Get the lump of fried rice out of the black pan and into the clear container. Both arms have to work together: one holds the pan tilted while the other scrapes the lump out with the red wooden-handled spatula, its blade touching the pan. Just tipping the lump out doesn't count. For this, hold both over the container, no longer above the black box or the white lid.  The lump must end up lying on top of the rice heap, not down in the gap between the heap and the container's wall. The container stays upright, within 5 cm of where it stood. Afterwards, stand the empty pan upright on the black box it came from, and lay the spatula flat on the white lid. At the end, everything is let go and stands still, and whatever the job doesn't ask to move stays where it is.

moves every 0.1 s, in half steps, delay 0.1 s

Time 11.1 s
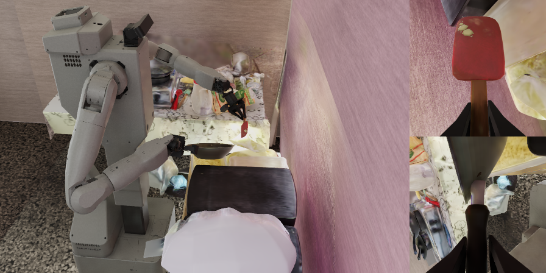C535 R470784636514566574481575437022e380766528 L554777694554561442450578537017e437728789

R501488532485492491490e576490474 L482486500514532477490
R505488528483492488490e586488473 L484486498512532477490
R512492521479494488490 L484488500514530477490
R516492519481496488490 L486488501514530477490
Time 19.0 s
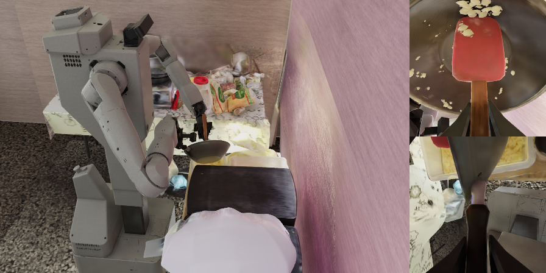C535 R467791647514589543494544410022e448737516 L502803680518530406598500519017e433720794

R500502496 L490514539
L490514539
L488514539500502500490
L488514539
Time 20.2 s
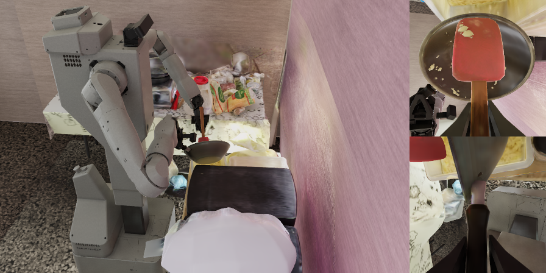C535 R467791647514589542494544410022e448737516 L497802699517532407598501518017e427710799

L502490500
hold
hold
hold
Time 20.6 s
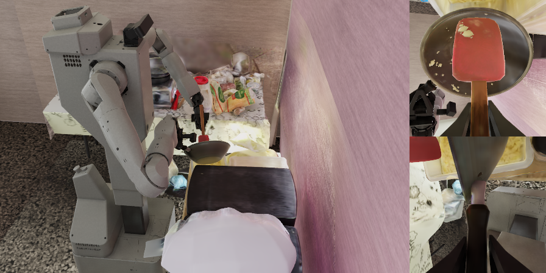C535 R467791647514589542494544410022e447737516 L498800700517532407598501519017e426708799

R500498500502500500490 L502500504500500504490
R502496498506500499490 L507498509499496506490
R503490494512502501490 L520496522497490514490
R505486487516504502490 L529494533498486520490
R504486480519504504490e438496460 L541492548499482526490
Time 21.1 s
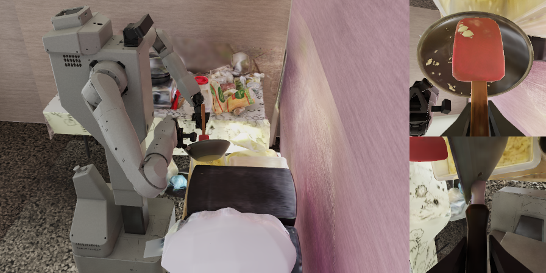C535 R468789647514586548494549413022e445736514 L499800701518531407597509522017e426708799

R502484478522504504490e430496459 L546490556499480530490
R500484480527506505490 L548490558499480532490
R490490477523504508490 L546490556497480532490
R500484476523506506490 L545492550497478530490
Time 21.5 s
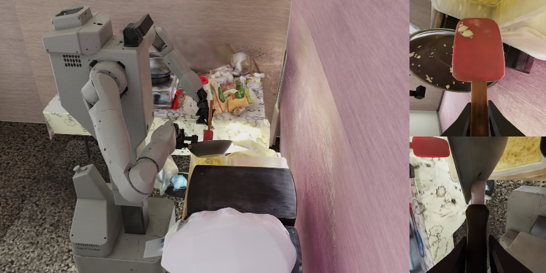C535 R469785644514578561490562423022e434733506 L508798711524534409588531535017e426705800

R508478479524506504490 L545492546497478530490
R504476483524504504490e441490474 L543494530495480531490
R500480482525504506490e438494478 L544494518493478531490
R502484482527508505490 L545496504491476529490
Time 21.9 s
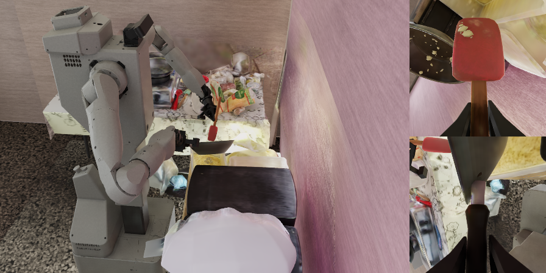C535 R472780640516568572487574434022e425729500 L516797719530537412572551546017e426704800

R496494476525508508490 L543498490491476529490
R519500464520514504490 L540502482489478529490
R542496460522522498490 L540500482489478529490
R556502454518528496490e450492487 L539500484491480527490
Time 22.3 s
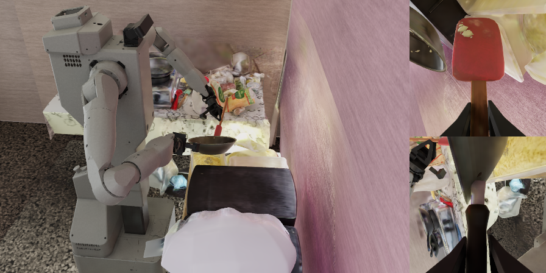C535 R473778636520555581481584448022e416726496 L524796718537538415550568553017e428706799

R558510452516532498490e453502493 L537498486490480525490
R541512464514526499490 L529496489492486517490
R535518464514526501490 L527498489494486517490
R544514459514526499490 L529502489494484521490
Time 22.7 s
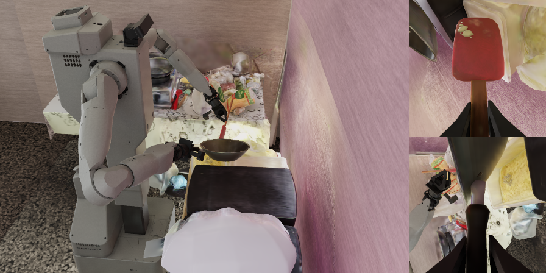C535 R484779627537547580475588460022e409725494 L531796716541540418531578554017e431709798

R549504465514524495490 L527498489494486519490
R552506461514528495490 L529496485492488517490
R548516459514530497490 L533498487490484521490
R539518466514526499490e446550521 L529500489494486519490
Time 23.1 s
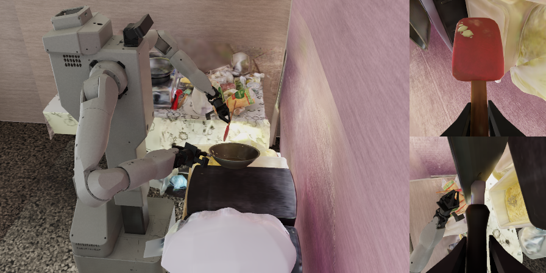C535 R494779619551541576473591469022e404727495 L536796714544542421513584552017e432711797

R550516461518532496490e439562530 L527498487494486519490
R563516450520538494490e434572541 L531496487492482521490
R561514450520536494490e438570540 L527496489492486517490
R569520443522540494490e434578549 L529496485492486517490
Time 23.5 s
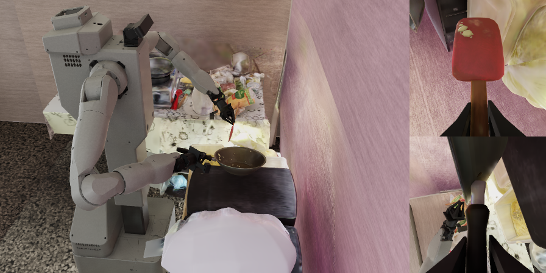C535 R501780615561536571471593478022e397734498 L542797712547545424495587549017e435713796

R574526436522544494490e435586559 L533500487490482523490
R561524446520538494490e439580558 L527498487494486517490
R561530446520538494490e444582566 L526496481492486517490e509524489
R557532450520536494490e451584573 L528502479488480523490e511528487
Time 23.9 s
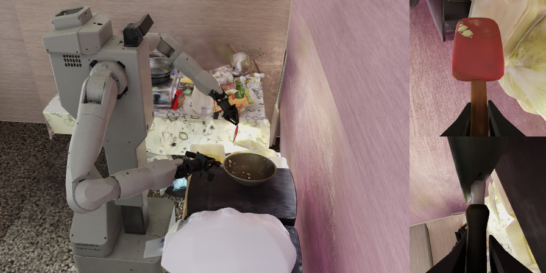C535 R512783606575528560471595491022e390744505 L548796710549548428477587543017e437716794

R533526473514524497490 L516506482490486517490
R525522486512516497490 L501524474492488519490
R529514487512514495490e472558565 L509518469488480521490
R538512476509518493490e467566576 L514514462484472524490
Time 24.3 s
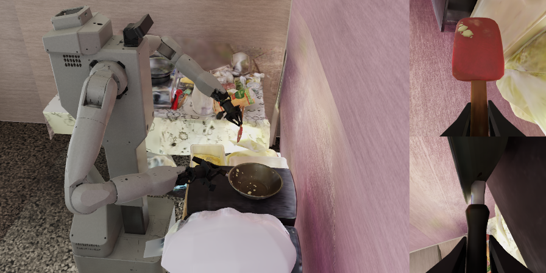C535 R519789599584524549472596503022e384756515 L552797707552550430461586532017e439719792

R530518481509516493490e466564580 L511514451482474522490
R506530503508506497490 L505518447482476522490
R491530515 L503522449482474524490
R493518511e473532551 L505520449482474524490
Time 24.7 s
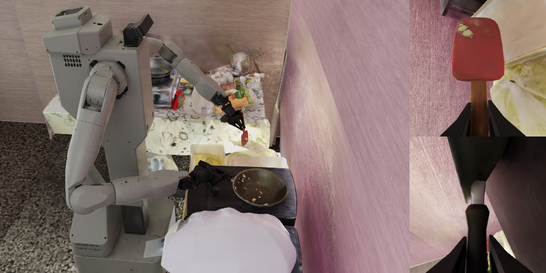C535 R525792596589519541475597509022e379765527 L555799699557551435442581513017e442725789

R498518502e470536559 L507516449482474522490
R496518504e470536561 L507516449484474522490
R491516515 L505520449482474524490
R489514513 L505520449482474524490
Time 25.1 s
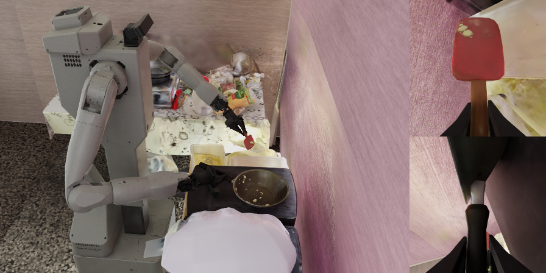C535 R525794595590517541478597508022e376770535 L557802691561553441430571490017e444731784

R491514509e483516534 L505520449482474524490
R493512507e478520544 L505520449482474524490e504552461
R495512507 L507518447482474522490e504556459
R491512511 L503524447482474522490
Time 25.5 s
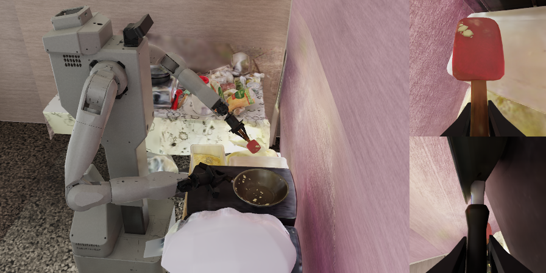C535 R525794595589517541478597508022e374773540 L560804683563556447424556468017e446739778

R491512509e487512529 L499530448482474524490
R494510503e484516538 L503530451482472522490
R495508507 L511528453482472520490
R496508504 L511534451480472518490
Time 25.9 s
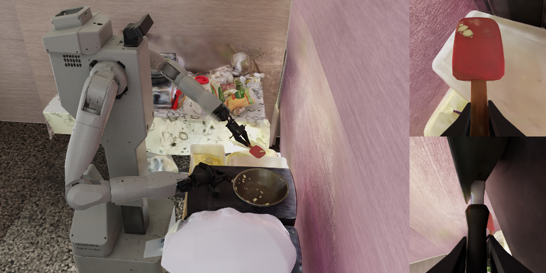C535 R525794595589517542478597509022e372774544 L561809674564561453424539447017e448749770

R496508502 L509542451480470518490
R496506500e489514535 L507548451480470518490
R498506500e488516541 L505550451482470518490
R498506504 L507546451481470516490
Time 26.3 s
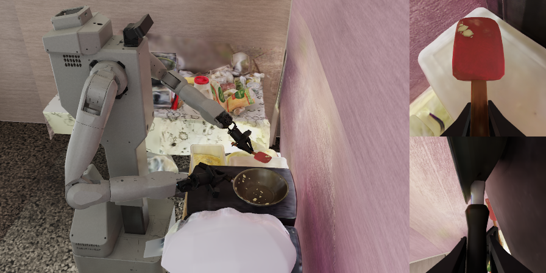C535 R525794595589517543478597508022e372775546 L565816666566563459435522427017e448759758

R498504502 L508542455481472516490
L503530466487484511490e486542443
Re493508527 L501528474491488509490e487532453
R498504498e491510531 L502526480491488507490
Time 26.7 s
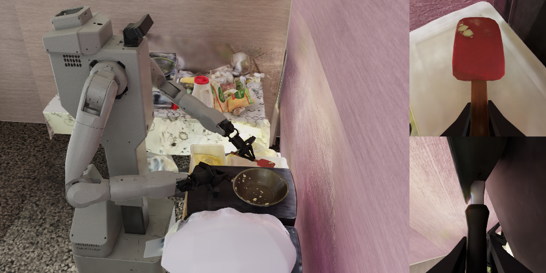C535 R525794596589516542478597509022e371777550 L567822659567565463446508416017e446768746

R498504502 L502528484493486507490
L501520486494490505490
L498518484496494502490
L499516490496496502490
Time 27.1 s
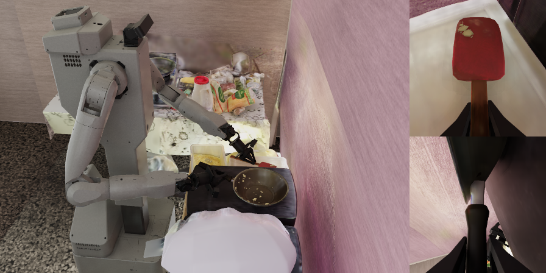C535 R525794596589516542478597509022e370778553 L568826657567566465452502412017e445771740

Re496508522 L502518496496496502490
Re494508525 L502514498496496502490
L500512496
L498512496
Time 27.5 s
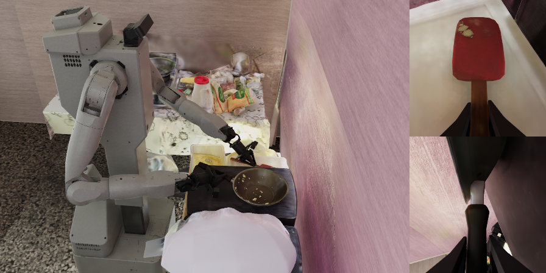C535 R525794596589517542478597509022e369778555 L568828656567566466454500411017e445772738

L498508498
L498506498
L498504498
L496504498
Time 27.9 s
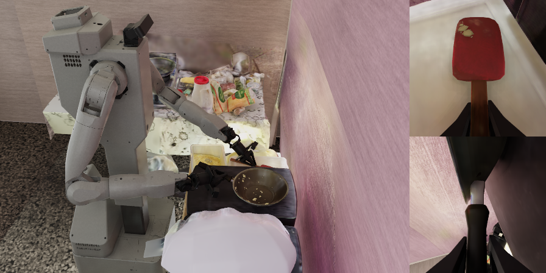C535 R525794596589517542478597509022e369779555 L568829656567566466455500411017e445773737

L496504496
L496504496
L498502498
hold
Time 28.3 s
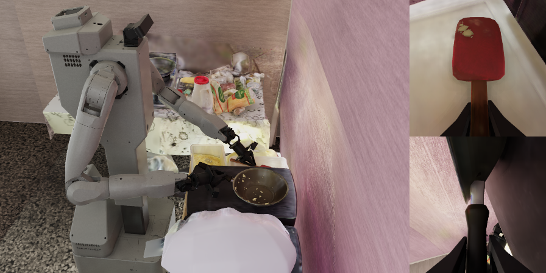C535 R525794596589517542478597509022e369779556 L568829656567566466455499411017e445773737

hold
R500500500500500500532 L500500500500500500524
R500500500500500500532 L500500500500500500524
R500498500500500500528 L500500500500500500521
R502498500500500500509 L500502500502500500505
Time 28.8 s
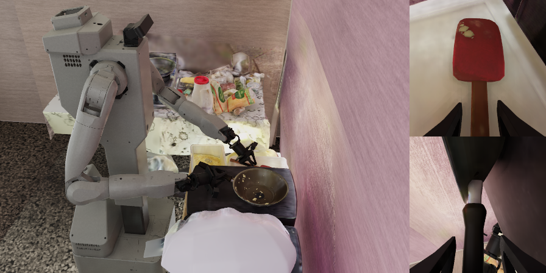C535 R525794596589517542477597509048e369779556 L568829656567566466455499411037e445773737

hold
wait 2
R496498496 L498494502
R489496495 L496486502
R477496488 L490470505
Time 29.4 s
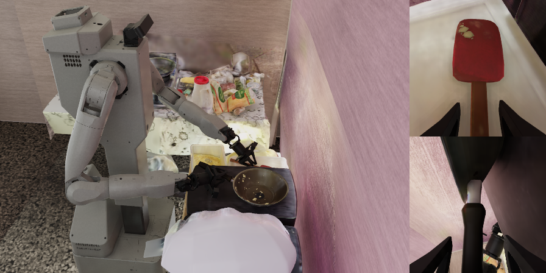C535 R524794596589517542477597509053e368778556 L568829655567566466455500411040e445773737

R466494483 L485460510
R458496480e454486505 L484452518
R458496482e455488509 L485456516
R464496485 L485462512
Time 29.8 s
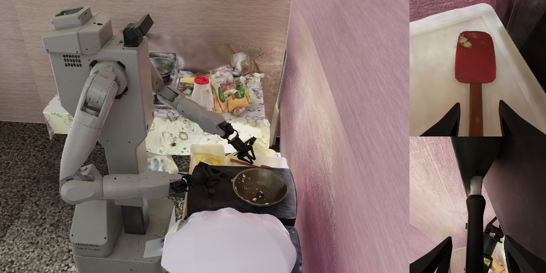C535 R519793592589517542477597509053e363776555 L566820656567566466455500411040e443772740

R478500498 L489480507
R481498496 L491486507
R483496492 L491486507
R483492492e481496510 L491484507
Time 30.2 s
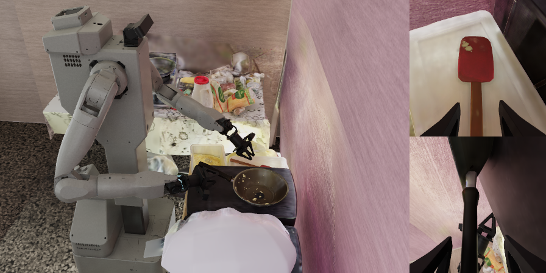C535 R514793591589518542476597510053e358775556 L564815657567566466455500411040e442771742

R485496493e483498514 L495484507
R485500495 L495488509
R490500499 L495492507
R490498499 L495494507
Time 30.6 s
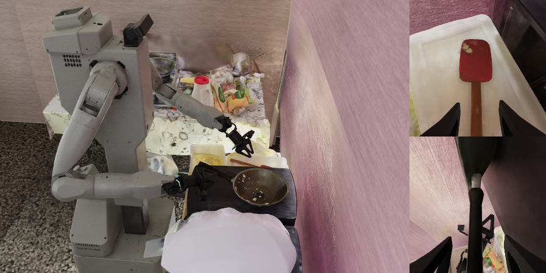C535 R512792589589517542477597509053e355774557 L563811657567565466455500411040e442771744

R490498497 L495492507e506488518
R492498497 L495492507e508486519
R496498496e493500511 L499494508
Re497502512 L505494506
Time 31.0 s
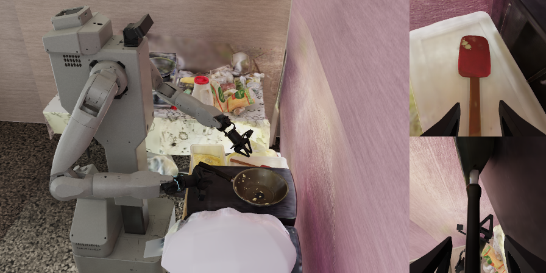C535 R510792589589518542476597509053e354773557 L561811658566567466455499411040e442770746

L504494502
L502496502
hold
hold
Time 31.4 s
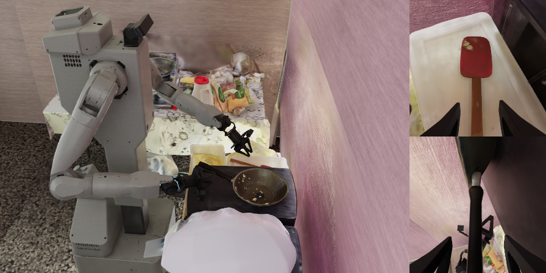C535 R510791588589517542477597509053e353774558 L561811658567566466455500411040e442769747

hold
hold
hold
hold
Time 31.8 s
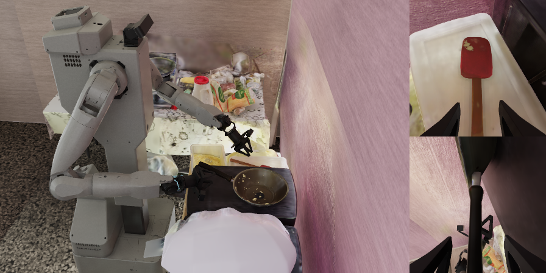C535 R510791588589517542477597509053e353774558 L562811658567566466455500411040e442769747

hold
hold
hold
hold
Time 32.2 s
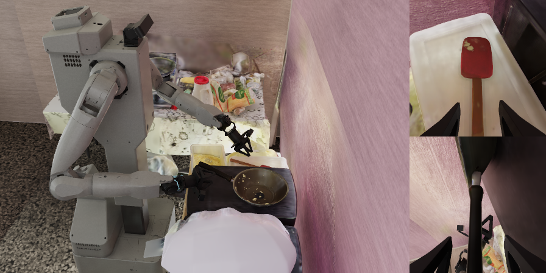C535 R510791588589517542477597509053e353774558 L562810658567566466455500411040e442769747

hold
hold
hold
hold
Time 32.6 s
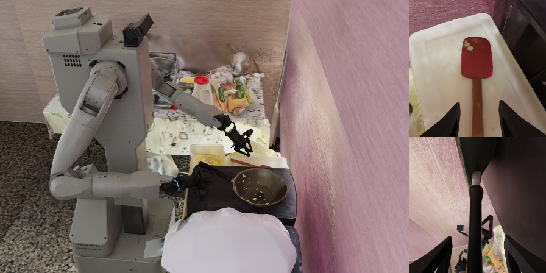C535 R510791588589517542477597509053e353774558 L562810658567566466455500411040e442769747

done
